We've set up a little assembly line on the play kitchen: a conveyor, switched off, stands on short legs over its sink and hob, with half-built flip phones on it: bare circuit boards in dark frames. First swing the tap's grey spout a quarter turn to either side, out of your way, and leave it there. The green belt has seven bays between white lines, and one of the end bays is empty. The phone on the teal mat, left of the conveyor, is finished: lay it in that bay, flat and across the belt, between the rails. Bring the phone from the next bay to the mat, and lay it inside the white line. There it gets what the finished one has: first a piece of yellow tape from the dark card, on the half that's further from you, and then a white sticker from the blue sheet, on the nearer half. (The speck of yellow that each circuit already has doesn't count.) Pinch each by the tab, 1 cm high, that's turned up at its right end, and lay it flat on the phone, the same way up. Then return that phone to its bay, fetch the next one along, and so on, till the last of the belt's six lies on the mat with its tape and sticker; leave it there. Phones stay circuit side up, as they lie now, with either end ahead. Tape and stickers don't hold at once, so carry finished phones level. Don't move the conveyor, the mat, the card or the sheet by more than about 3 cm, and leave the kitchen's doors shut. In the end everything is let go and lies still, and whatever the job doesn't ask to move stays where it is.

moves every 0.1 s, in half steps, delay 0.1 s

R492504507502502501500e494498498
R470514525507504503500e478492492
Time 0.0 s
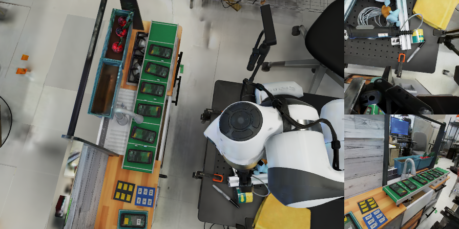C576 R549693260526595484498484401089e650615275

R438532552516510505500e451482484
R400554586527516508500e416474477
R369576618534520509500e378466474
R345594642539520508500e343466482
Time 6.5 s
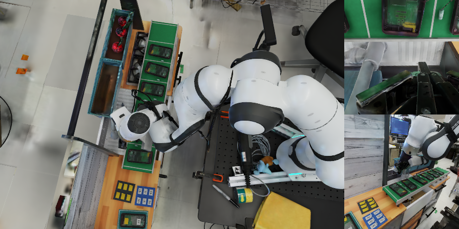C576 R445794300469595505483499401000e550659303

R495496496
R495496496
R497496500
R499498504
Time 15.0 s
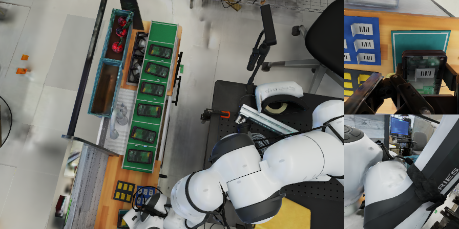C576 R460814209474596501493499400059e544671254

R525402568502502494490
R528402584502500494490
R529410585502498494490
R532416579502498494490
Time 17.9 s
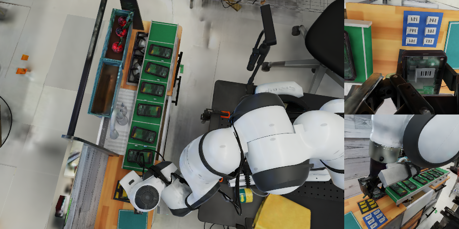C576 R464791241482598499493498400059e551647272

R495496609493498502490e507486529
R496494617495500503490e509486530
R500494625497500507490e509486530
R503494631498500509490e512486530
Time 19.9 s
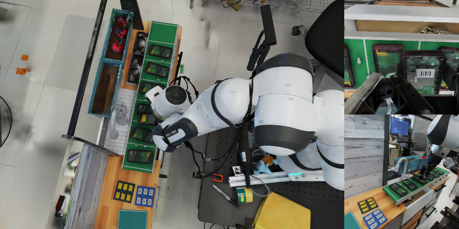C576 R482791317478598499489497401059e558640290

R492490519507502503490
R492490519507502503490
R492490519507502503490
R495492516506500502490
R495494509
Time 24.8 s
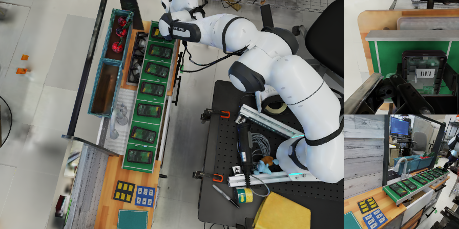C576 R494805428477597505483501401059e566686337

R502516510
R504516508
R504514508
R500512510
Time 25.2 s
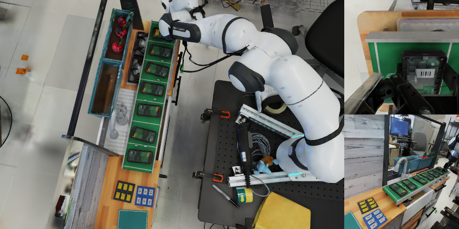C576 R495806428477597504484500401059e566688337

R494504511
R489498507
R492496504
R493496499
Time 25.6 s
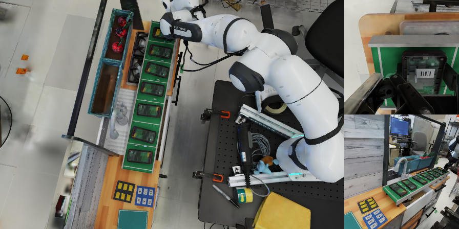C576 R495808430477597504483500401059e567690338

R495496496
R498496496
R502498497
R502498497
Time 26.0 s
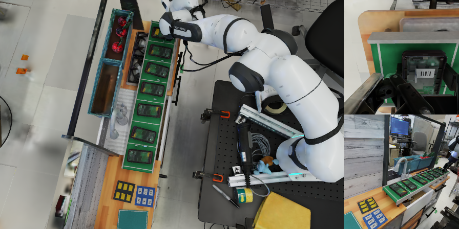C576 R494807430476597504483500401059e567691338

R502498497
R502498497
R502498497
R502498497
R502498497
R502498497
R502498497
R502498497
R502498497
R502498497
R502498497
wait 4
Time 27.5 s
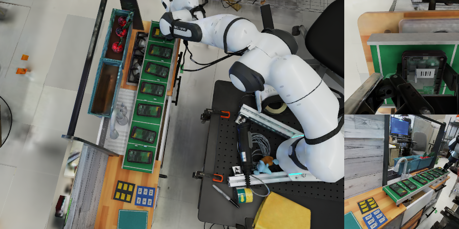C576 R495807429477597503483499401059e567690338

hold
hold
hold
hold
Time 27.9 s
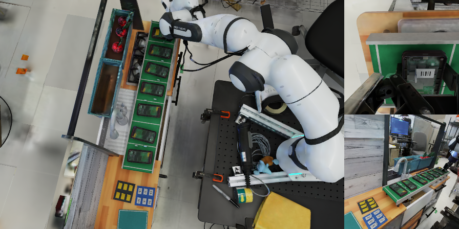C576 R494807429477597503483499401059e567690338

hold
R500500503502500501521
R500500503502500501521
R500500503502500501521
R500500503502500501513
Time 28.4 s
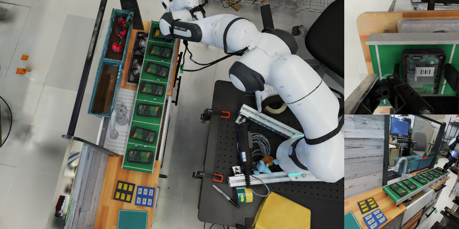C576 R494807429477597503483499401072e567690338

R500496503
R502490501
R500476500
R500464500
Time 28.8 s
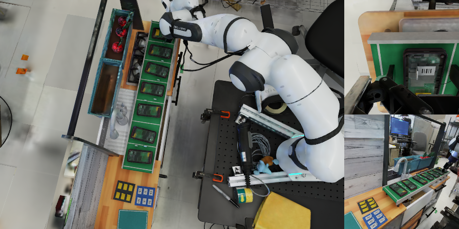C576 R494806429476597504483500401079e567689338

R499444494
R497430488
R495422478
R495418468
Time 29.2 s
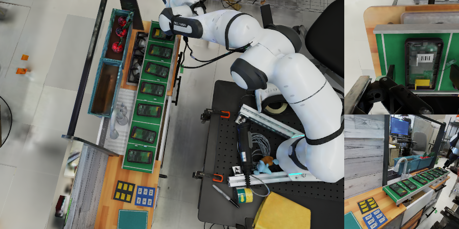C576 R493798430475597505483500402079e567683337

R498432468
R502448468
R506472477
R508490486
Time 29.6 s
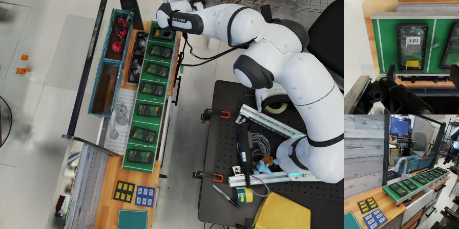C576 R491788426475597504484500401079e567673335

R508502493
R506506499
R504504501
R503502502
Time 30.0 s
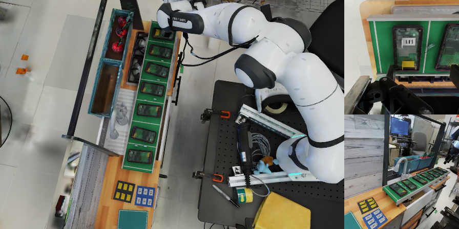C576 R492787425476597503484499401079e567670334

hold
hold
hold
hold
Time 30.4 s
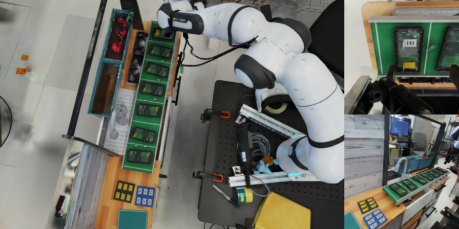C576 R493787425476597504484500401079e567670334

hold
R498506499e500506503
R502514491497502498500e503508505
R505528481495502493500e507510511
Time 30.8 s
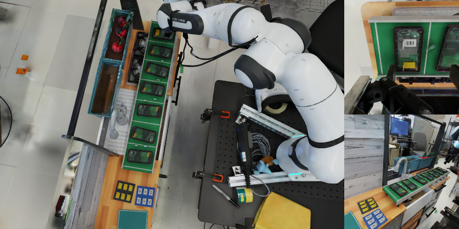C576 R493787425477597504483500401079e566670334

R507542469492502491500e515514517
R504554460490502490500e523518526
R502558456490502490500e531522532
R499554456491502493500e537524537
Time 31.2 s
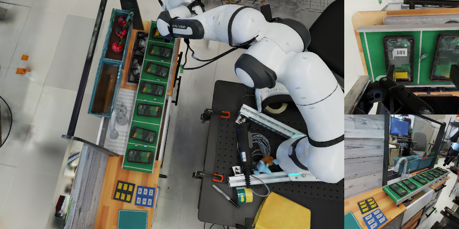C576 R494792419483599501482498402079e567671335

R491546460494502495500e542522541
R483532463e544520541
R474518469500502503500e546518539
R465504477502504507500e545516536
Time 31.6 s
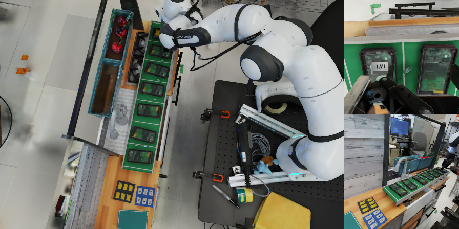C576 R494799411489599499481497402079e572673339

R460494483502504510500e545516533
R458484492506504512500e543514532
R460480499506504512500e542512528
R466478504504504514500e537512524
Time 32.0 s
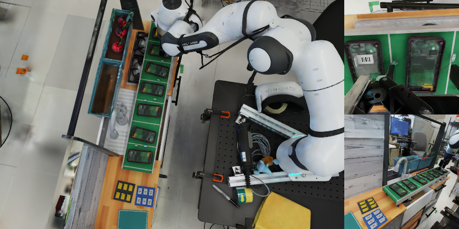C576 R489799407489599501480499402079e576674343

R474482507503502512500e529510521
R484488510502502510500e523510516
R490492512501502508500
R491494511501502508500
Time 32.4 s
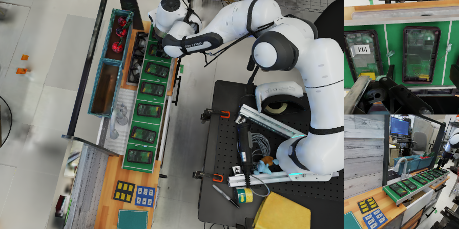C576 R486797406487599503479500402079e579674344

R493496512501502508500
R493496512499502507500
R495498509499502507500
R497498507
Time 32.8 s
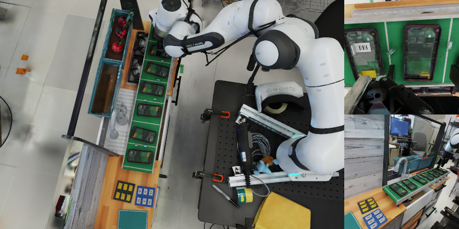C576 R485796407485599503479500402079e580675345

R496500505
hold
hold
hold
